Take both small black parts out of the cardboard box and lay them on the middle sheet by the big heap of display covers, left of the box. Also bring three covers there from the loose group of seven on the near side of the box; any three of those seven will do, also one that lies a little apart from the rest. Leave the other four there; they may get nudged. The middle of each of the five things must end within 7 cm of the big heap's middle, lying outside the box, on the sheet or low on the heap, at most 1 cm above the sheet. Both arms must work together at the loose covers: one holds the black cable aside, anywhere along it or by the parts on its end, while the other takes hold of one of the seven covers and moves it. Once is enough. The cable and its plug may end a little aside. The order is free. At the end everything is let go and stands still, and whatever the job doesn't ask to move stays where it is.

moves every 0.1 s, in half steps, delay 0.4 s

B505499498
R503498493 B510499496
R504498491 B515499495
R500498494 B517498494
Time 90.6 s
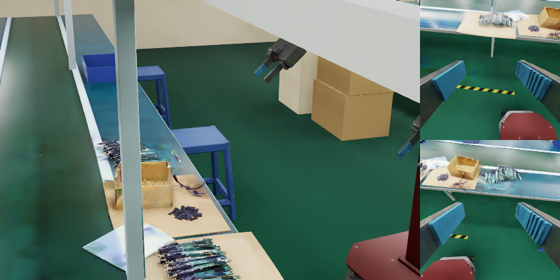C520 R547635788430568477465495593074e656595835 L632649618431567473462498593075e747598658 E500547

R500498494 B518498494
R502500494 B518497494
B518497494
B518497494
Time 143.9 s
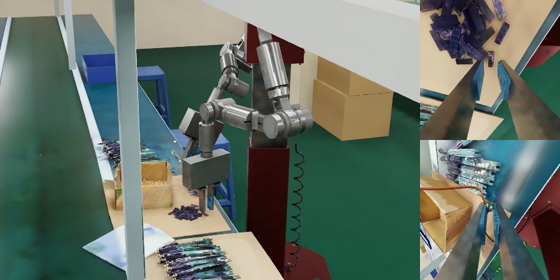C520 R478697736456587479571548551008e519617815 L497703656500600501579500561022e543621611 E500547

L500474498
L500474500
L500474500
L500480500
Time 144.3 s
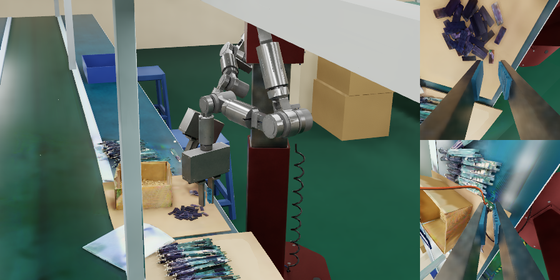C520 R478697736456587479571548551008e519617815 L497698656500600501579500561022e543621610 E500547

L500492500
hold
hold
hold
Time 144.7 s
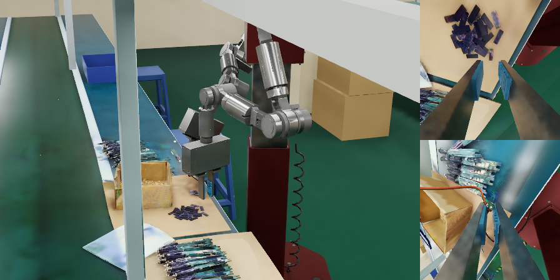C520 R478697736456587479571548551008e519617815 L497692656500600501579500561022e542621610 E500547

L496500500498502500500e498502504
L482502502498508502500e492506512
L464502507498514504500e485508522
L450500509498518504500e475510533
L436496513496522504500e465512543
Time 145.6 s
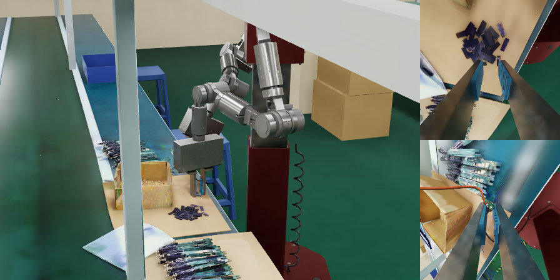C520 R478697736456587479571548551008e519617815 L488692658497600498588503548022e536623617 E500547

L435476542500536498500e447494565
L443476545502534496500e449490565
L451474543504532496500e455486557
L461474539502530496500e461484549
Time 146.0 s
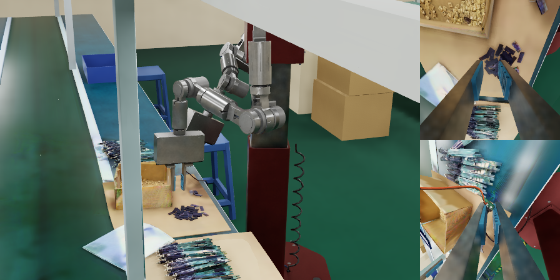C520 R478697736456587479571548551008e519617815 L472689664496600497597505524022e526623629 E500547

L471478537502524498500e469486543
L479482531504518498500e479488532
L488490516502512498500e486492518
L496496506e494498506
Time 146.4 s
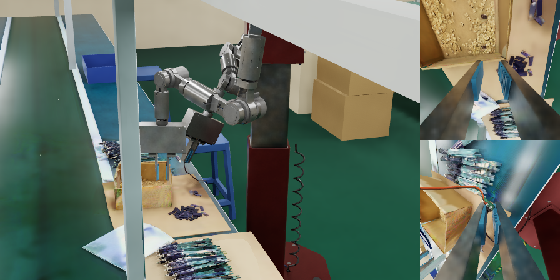C520 R478697736456587479571548551008e519617815 L462684673499600499600501498022e517621641 E500547

hold
hold
hold
hold
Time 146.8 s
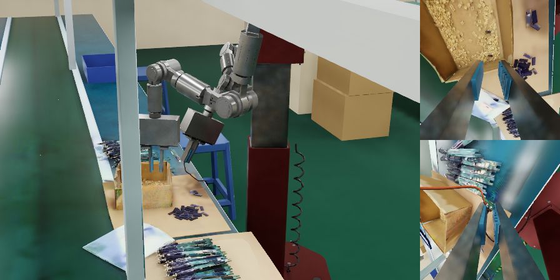C520 R478697736456587479571548551008e519617815 L459681677500600500599501489022e513619646 E500547

L498514502e500502500
L494550506e504502502
L494586508500502500500e508504502
L502600504500504500500e510506502
L508594500e510506502
L508564500500502500500e506504502
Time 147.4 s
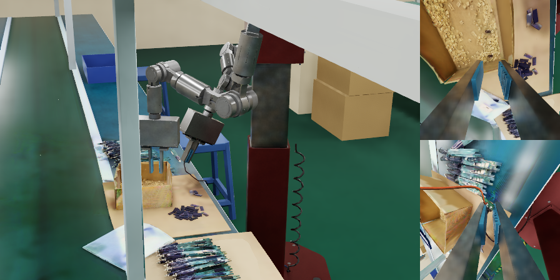C520 R478697736456587479571548551008e519617815 L458688677500600500599500489022e514620647 E500547

L504526500e502502500
L500504500
hold
hold
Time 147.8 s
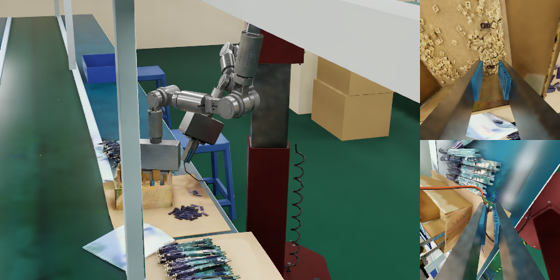C520 R478697736456587479571548551008e519617815 L460704678500600500599500487022e515620647 E500547

hold
L498504500
L496508500
L496504500
L498504500
L500506500
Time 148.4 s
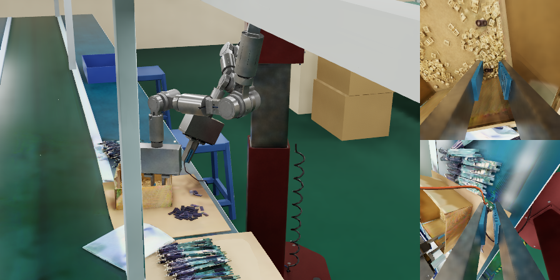C520 R478697736456587479571548551008e519617815 L459705678500600500599500487022e515620647 E500547

L500506500e492498486
L500506500e490498484
L500504498500502500495
L500502500500500500495
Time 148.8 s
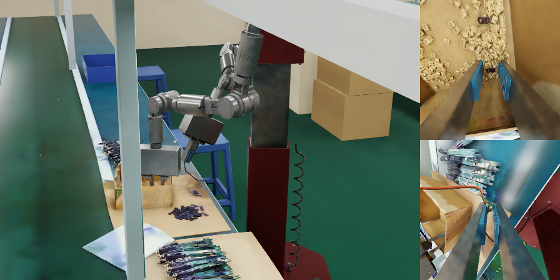C520 R478697736456587479571548551008e519617815 L459706677500600500599500487022e514620647 E500547

L500502500500500500490
L500502500500500500491
L500500498500500500494
L500500500500500500495
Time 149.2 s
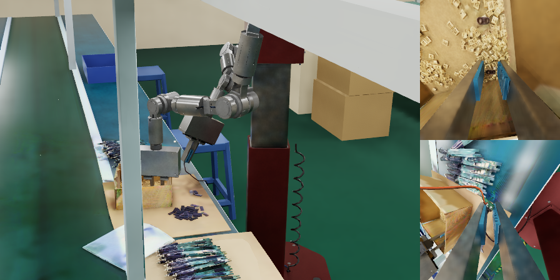C520 R478697736456587479571548551008e519617815 L459707678500600500599500487016e514620645 E500547

L500502500500500500495
L500490500500500500505
L500478500
L500486500
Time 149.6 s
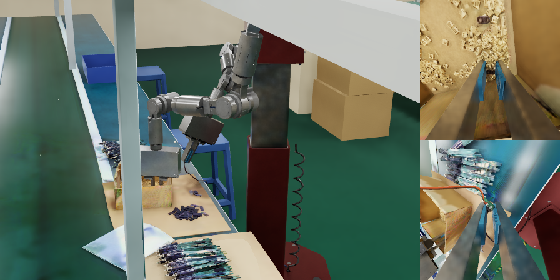C520 R478697736456587479571548551008e519617815 L459707677500600500599500487013e514620645 E500547

hold
hold
hold
L498488500e500500502
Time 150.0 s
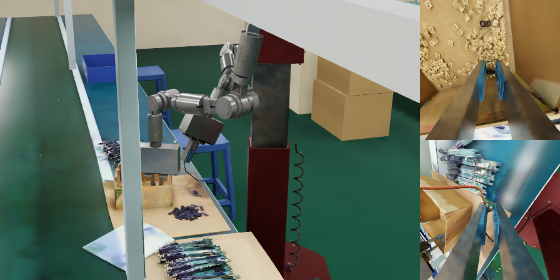C520 R478697736456587479571548551008e519617815 L458704678500600501599501487013e514620645 E500547

L494454506500494500500e498500506
L492416508500486500500e498498512
L496394502500482500500e498498514
L504388494500482500500e498498514
L510406490500484500500e500498514
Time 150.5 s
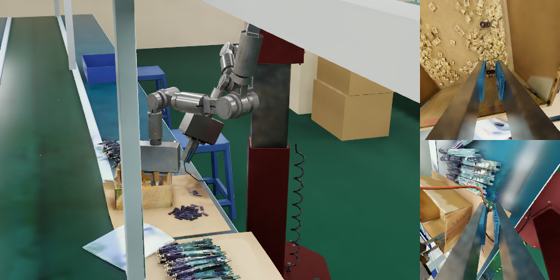C520 R478697736456587479571548551008e519617815 L459700678500600500599500488013e513619646 E500547

L508444490500490500500e500500508
L504482494e500500502
hold
hold
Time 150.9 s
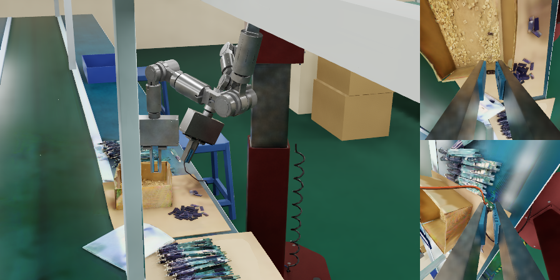C520 R478697736456587479571548551008e519617815 L459677677500600500600500501013e513619648 E500547

hold
hold
L510532480502490500500e522512483
L538602425502468498500e569534446
